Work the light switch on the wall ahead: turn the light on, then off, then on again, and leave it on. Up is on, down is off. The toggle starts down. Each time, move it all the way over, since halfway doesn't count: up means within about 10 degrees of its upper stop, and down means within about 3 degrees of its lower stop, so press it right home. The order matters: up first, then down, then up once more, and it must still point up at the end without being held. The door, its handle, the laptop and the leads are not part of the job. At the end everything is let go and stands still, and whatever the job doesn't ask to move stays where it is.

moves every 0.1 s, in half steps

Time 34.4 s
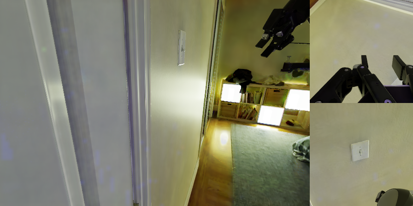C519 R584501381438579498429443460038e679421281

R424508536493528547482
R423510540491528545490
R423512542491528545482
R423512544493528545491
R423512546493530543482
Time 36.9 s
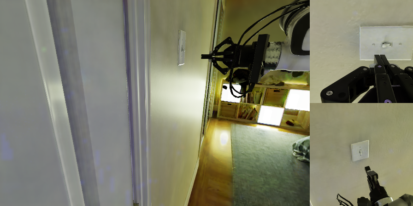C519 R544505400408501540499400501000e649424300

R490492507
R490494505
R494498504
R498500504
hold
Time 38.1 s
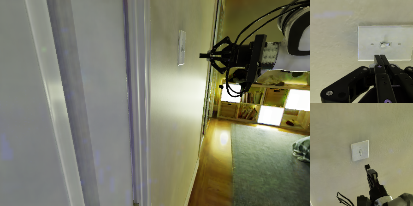C519 R543504401409500541500400500000e648424301

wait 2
R482500503
R465500509
R449502516
R441508520500502498500
R449514520
R453516520
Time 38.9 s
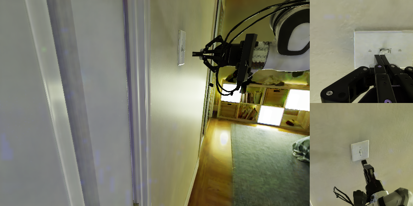C519 R536503403409498541502400499000e643426302

R461516519
R467512518498502496500
R471512516496502496500
R473510514496502496500
R477510512496502494500
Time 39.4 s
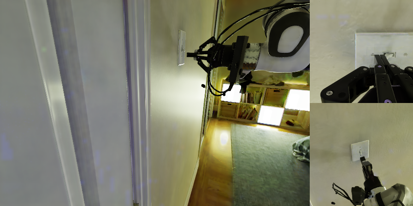C519 R531503405409497541502400498000e639428303

R479510510496502494500
R479510510496502494500
R479510510494502496500
R479510510494502496500
R482512507494502496500
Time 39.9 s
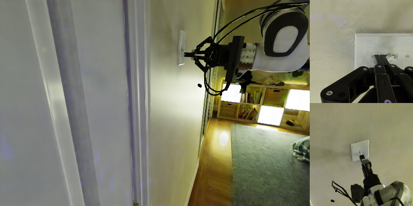C519 R529503406409497541502400497000e638428304

R486512505494502496500
R488512505494502496500
R490510503494502496500
R490510503494500496500
R492508503496500496500
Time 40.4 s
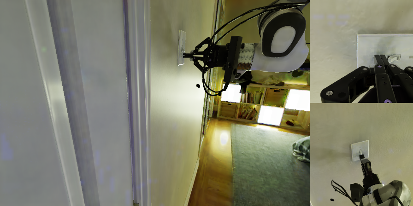C519 R529504406409498542501400499000e637429304

R494506502
R498504502
hold
hold
R504498502
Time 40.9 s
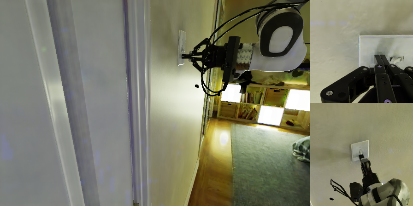C519 R528505407409500542500400500000e636429304

hold
hold
hold
R500500496
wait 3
R502490498
R502482498
R502472498
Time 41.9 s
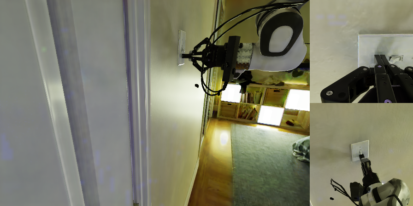C519 R528504407409500542500400500000e636429304

R502466496
R502460496
R502456494
R504448494
R504440494
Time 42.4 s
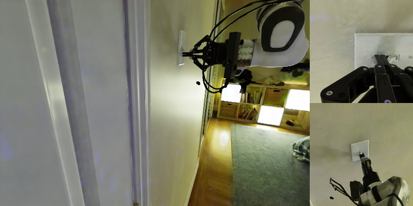C519 R528503407409503542497400501000e638428303

R506434494
R507428491502498506500
R515428489502498506500
R523440484
R525444482500498506500
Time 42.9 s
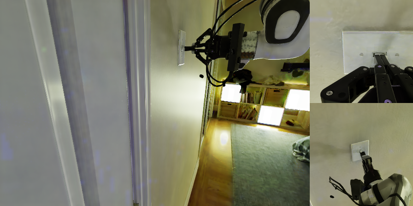C519 R530497407409503542496400501000e641426302

R527442480501498508500
R519444483503498508500
R511456483
R501480486
R495496488
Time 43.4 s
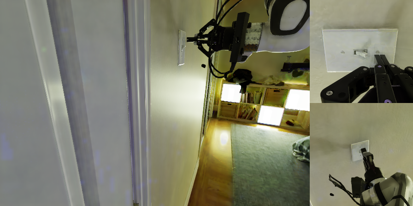C519 R531490406409500542500400499000e645425300

R489502493
R486502497
R484504501
R484504503
R482506505
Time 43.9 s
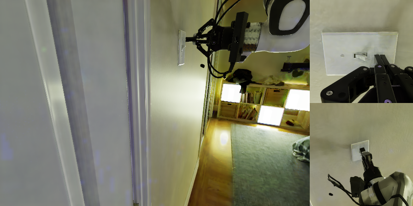C519 R530490406409500542500400499000e645425300

R482506505
R484506505
R488504503
R490504503
R492502503
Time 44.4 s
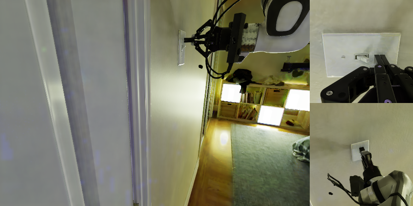C519 R529490406409500541500400499000e643426301

R492502503
R494502500
R496502500
hold
hold
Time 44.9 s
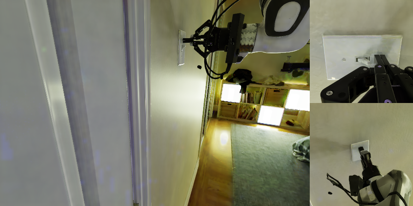C519 R527491406409500541500400499000e643426301

R502498504
R502498504
R502498504
R502500504
hold
R502510500
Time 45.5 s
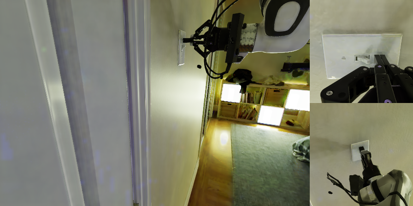C519 R528490407409500542500400500000e643426301

R500518500
R500526498
R500530498
R502536496
R504544494
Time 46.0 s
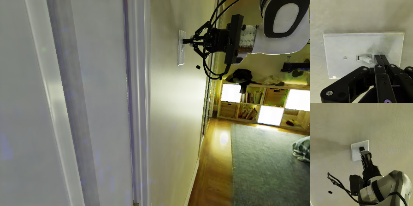C519 R528491407409499542501400501000e642426301

R511548489
R519552487
R527556482
R529556480
R529550480
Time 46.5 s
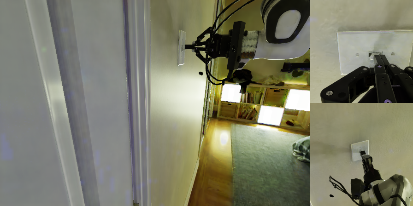C519 R530496407410501543500400502000e642426302

R525536480
R521526480506498502500
R517524483506498504500
R509522487506498504500
R501522492506498504500
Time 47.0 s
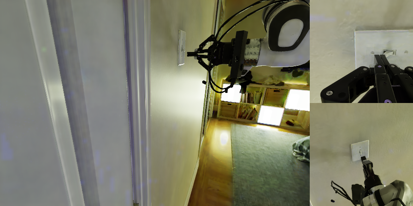C519 R532503405410502543498400502000e640427303

R494514494506498504500
R488506497506498504500
R486498499506498504500
R482494503506498504500
R480492505506498504500
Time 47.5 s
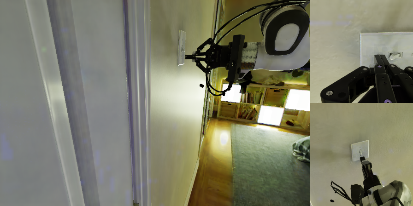C519 R530505406409502542499400502000e638428303

R484494505506498502500
R486496503506498502500
R488496503
R490496503
R494496500
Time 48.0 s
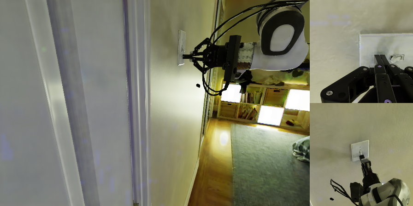C519 R528505407409502542499400501000e636429304

R496496500
R498496498
R498496498
R498496498
R498496498
R500496498
hold
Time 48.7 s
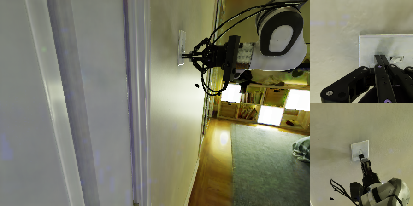C519 R528505407409501542499400501000e636429304

hold
hold
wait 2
R504492500
R504482498
R504474498
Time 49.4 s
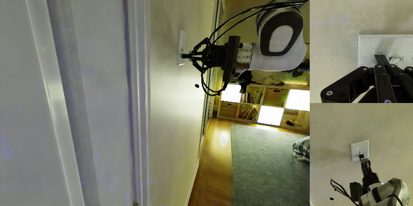C519 R527504407409500542500400499000e636429304

R504464498
R504458498
R504456496
R506448496
R506440494
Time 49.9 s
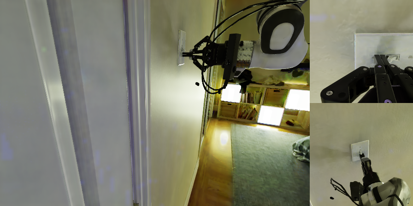C519 R528503407409500542499400500000e637428304

R507432491
R509428489
R515430483
R523444480
R532444474
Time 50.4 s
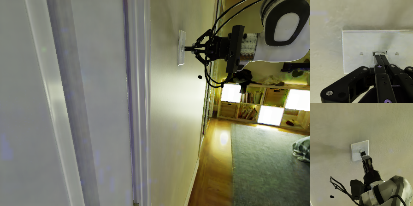C519 R530498407410501543499400499000e641427302

R542442469
R550444466498496502528
R553458464498496500528
R551478464496496498525
R546490465496496496540
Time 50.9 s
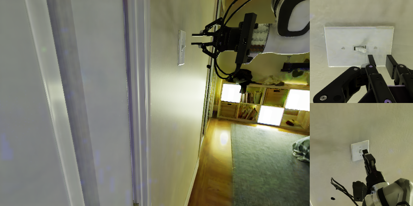C519 R535490405410497543502400498021e649424299

R538494467496496494534
R534496469498496494525
R530494474498498494516
R530492476498498494534
R530490476498498494528
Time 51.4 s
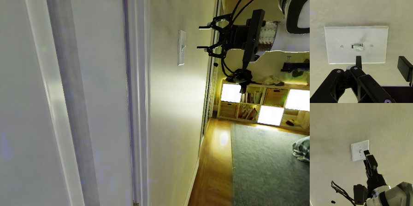C519 R539488402410498543502400499062e653423298

R526492478498496494526
R523496480498496494516
R519500483498498494507
R515502483498498494500
R513502483498498494500
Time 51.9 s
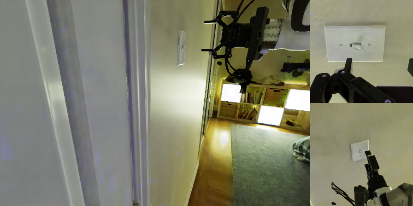C519 R541488402410499543501400499084e656422297

R511500485
R507498487
R503498492
R498500496
R496502498
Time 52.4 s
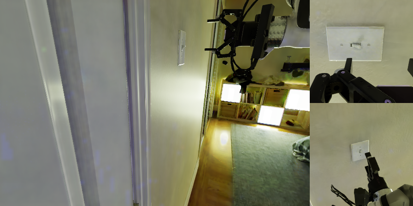C519 R543487400409500542499400499084e659422295

R494504500
R494504500
R496502502
R496502504
R498502504
R498502504
R498502504
R498502504
R498502504
R498502504
R498502504
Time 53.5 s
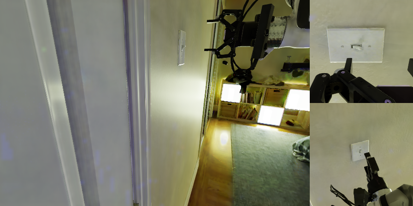C519 R543487399409501542499400500084e659422295

R498500504
R498498504
R496498502
R496498502
hold
hold
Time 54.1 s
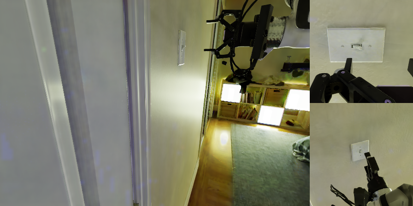C519 R542487400409501542499400500084e658422296

hold
hold
hold
hold
hold
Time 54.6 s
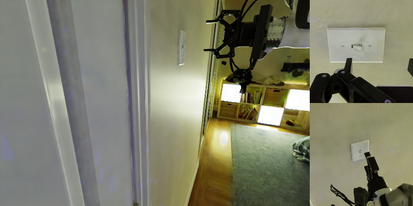C519 R542488400409501542499400500084e658422296

hold
hold
hold
hold
hold
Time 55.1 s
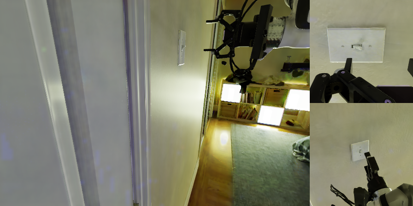C519 R542488400409501542499400500084e658422296

hold
hold
hold
hold
hold
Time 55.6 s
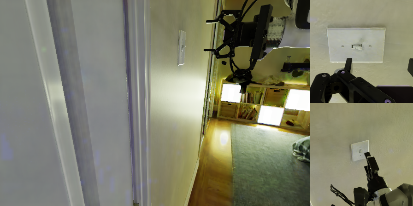C519 R542488400409501542499400500084e658422296

done
